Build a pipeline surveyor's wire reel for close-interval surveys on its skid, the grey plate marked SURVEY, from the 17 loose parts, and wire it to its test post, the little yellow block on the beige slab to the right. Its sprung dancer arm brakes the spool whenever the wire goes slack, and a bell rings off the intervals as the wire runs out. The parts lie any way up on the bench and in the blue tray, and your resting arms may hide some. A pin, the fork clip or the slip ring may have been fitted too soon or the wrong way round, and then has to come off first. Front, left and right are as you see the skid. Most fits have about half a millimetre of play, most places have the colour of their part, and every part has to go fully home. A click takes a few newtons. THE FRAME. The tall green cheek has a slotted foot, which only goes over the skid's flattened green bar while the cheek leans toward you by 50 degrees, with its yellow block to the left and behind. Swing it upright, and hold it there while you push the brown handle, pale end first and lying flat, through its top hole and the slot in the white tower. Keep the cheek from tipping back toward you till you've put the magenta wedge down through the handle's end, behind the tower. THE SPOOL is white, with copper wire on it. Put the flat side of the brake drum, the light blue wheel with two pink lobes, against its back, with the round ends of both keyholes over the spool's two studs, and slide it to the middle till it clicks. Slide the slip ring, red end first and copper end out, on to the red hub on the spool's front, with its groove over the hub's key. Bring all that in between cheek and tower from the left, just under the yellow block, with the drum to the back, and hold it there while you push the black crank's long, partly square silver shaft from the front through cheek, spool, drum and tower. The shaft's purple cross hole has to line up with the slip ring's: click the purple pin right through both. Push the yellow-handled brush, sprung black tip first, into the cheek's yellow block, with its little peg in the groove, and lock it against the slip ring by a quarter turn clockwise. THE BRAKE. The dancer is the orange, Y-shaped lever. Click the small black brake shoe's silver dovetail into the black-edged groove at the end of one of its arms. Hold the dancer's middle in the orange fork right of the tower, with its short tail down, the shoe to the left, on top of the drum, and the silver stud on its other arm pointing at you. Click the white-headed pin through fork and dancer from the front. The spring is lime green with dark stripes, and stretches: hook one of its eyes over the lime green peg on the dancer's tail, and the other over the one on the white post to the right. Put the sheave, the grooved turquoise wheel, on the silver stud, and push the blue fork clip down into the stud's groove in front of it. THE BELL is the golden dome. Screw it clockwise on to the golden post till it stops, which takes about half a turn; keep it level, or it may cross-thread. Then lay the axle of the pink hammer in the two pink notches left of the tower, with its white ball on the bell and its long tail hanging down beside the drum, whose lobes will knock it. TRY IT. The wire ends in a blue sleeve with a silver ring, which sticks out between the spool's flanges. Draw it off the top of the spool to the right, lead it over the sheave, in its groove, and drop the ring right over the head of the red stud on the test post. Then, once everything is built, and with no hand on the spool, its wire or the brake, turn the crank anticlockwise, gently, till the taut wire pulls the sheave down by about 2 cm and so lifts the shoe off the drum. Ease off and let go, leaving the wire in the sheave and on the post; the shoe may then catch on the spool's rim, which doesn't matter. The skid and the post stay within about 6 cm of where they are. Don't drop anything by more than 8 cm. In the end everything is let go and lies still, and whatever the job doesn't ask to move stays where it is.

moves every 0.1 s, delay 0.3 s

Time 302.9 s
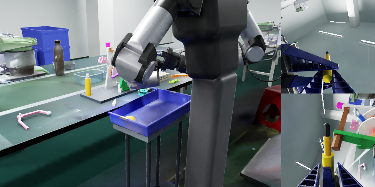C519 R511563581404472505473595518032e640556571 L515563585510484598404471505016e497547459

R504501500
R509502499
R511504500
R510504500
R509504500
R508504500
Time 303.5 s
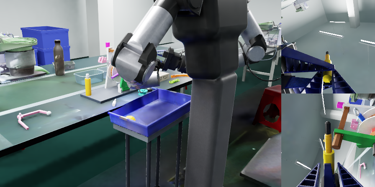C519 R513563581404471505473595518032e641555571 L515563585510484598404471505016e497547459

R507504501
R506503501
R506503501
R506503500
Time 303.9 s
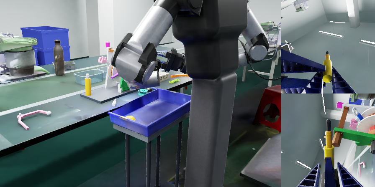C519 R516564580404471505472594518032e643554570 L515563585510484598404471505016e497547459

R506503500
R505503501
R505503501
R505503500
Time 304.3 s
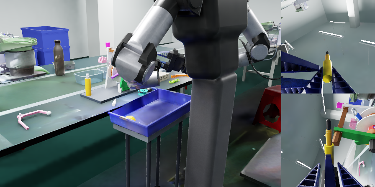C519 R518564580404471505472594518032e644553570 L515563585510484598404471505016e497547459

R504503500
R504503501
R504502501
R504503501
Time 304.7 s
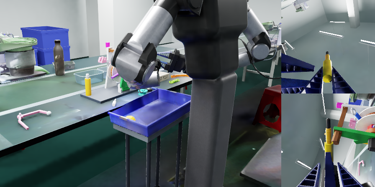C519 R520565580404471505472594518032e645553570 L515563585510484598404471505016e497547459

R505502500
R505503500
R504502500
R504502501
